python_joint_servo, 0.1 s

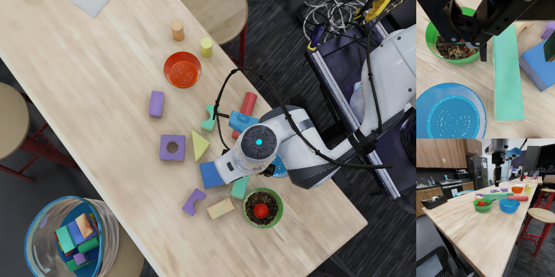R joints 0 -5 -1 -129 2 125 -46, 512 2 133, 0 3 -100, 69 -72 -2, 68. Camera 668 71 1243, -9 -17 -98, -88 47 0
arm.servo_j([0.008, -0.085, -0.015, -2.248, 0.028, 2.183, -0.796])
arm.gripper.move(0.068)

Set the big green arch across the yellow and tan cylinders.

arm.servo_j([0.015, -0.075, -0.001, -2.251, -0.014, 2.196, -0.760])
